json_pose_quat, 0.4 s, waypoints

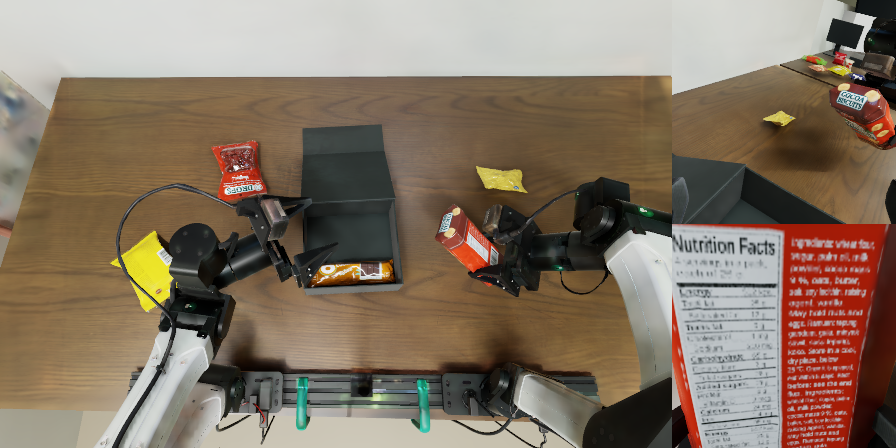R 232 -202 167, 14 66 -74, 92 -37 -16, 72. L 260 76 249, 47 -88 -9, -86 -48 20, 92. Camera 68 38 792, 33 2 -94, 1 -100 -2
{"right": {"position": [0.232, -0.202, 0.167], "rotation": [0.261, -0.787, -0.498, -0.252], "gripper": 0.072}, "left": {"position": [0.260, 0.076, 0.249], "rotation": [0.402, 0.669, -0.316, 0.540], "gripper": 0.092}}

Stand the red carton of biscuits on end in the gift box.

{"right": {"position": [0.227, -0.082, 0.194], "rotation": [0.385, -0.627, -0.586, -0.339], "gripper": 0.066}, "left": {"position": [0.225, 0.045, 0.256], "rotation": [0.491, 0.511, -0.492, 0.506]}}
